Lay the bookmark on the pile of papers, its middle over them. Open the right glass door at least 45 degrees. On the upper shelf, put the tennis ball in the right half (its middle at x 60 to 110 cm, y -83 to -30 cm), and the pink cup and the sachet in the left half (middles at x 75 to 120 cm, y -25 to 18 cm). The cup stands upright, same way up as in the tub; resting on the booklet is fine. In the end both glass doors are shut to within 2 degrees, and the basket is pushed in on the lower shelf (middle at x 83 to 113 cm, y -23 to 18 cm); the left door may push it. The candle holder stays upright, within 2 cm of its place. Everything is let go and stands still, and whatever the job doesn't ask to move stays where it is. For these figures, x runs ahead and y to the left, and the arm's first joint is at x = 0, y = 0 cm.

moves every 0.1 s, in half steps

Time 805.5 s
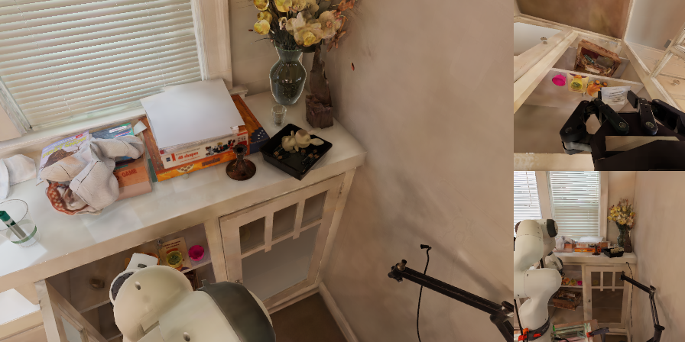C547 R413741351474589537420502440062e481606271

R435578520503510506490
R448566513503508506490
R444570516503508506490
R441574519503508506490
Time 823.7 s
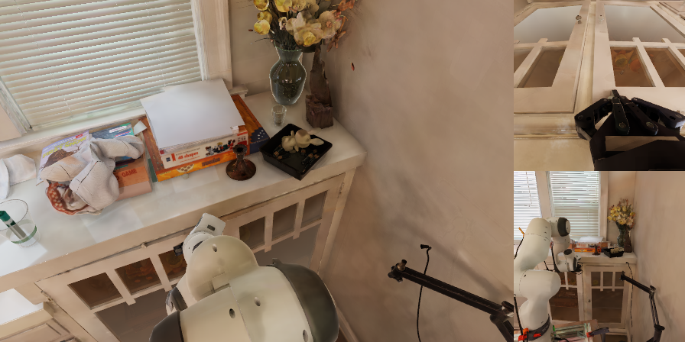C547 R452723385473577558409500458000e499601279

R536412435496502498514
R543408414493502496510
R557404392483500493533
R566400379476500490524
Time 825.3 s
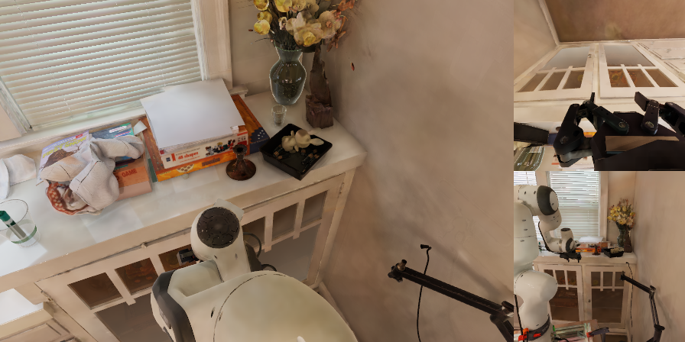C547 R471690356483591538408499460088e519572241

R507494486
R503492490
R500494496
hold
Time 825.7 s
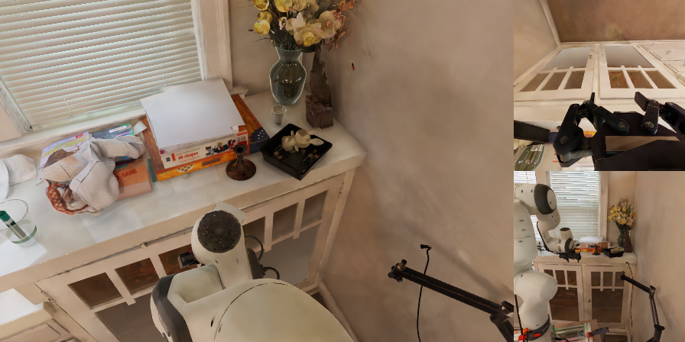C547 R472689354483591539409500459088e519571239

hold
R498502504
R498502504
R498502504
R498502504
R498502504
R498502504
R498502504
R498502504
R498502504
R498502504
R497502505
R497502505
R499500506
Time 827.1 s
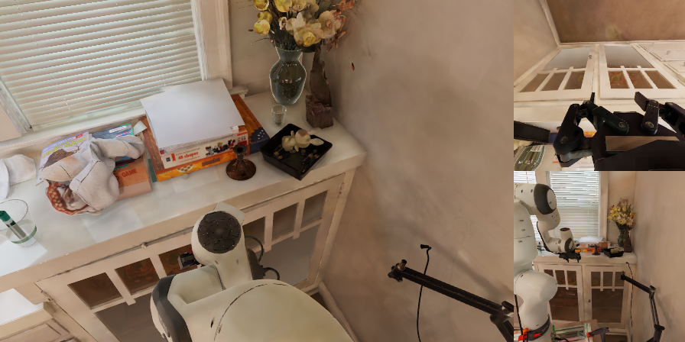C547 R472690353483591538409500459088e519571239

R499498506
R499498506
R500498504
hold
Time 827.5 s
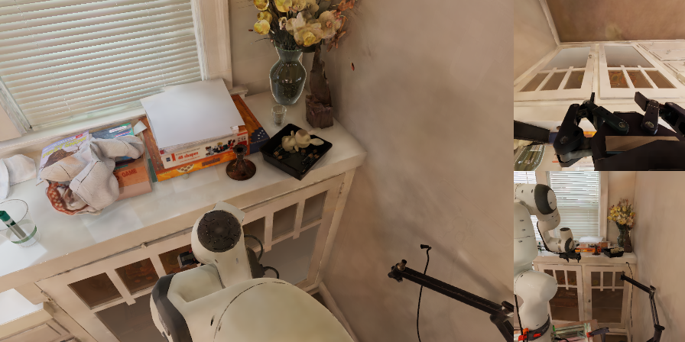C547 R471689354483591539409500459088e519571239

hold
hold
hold
hold
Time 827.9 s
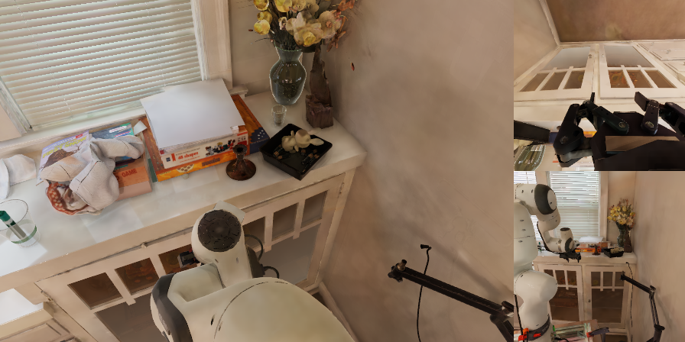C547 R471689354483591539409500460088e519571239

hold
hold
hold
hold
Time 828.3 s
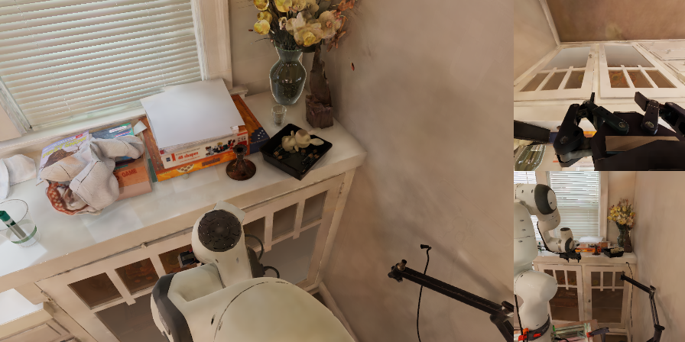C547 R472689354483591539409500460088e519571239

hold
hold
hold
hold
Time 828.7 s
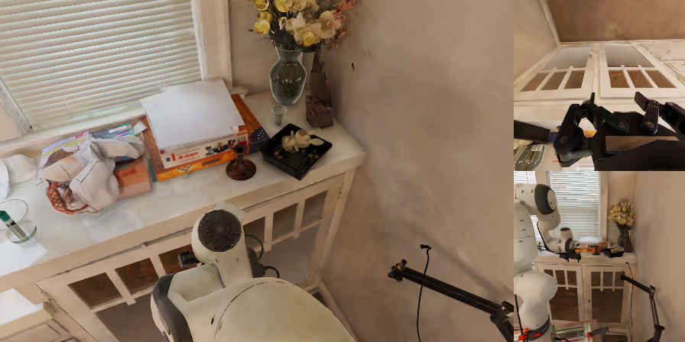C547 R472689354483591539409500459088e519571239

done
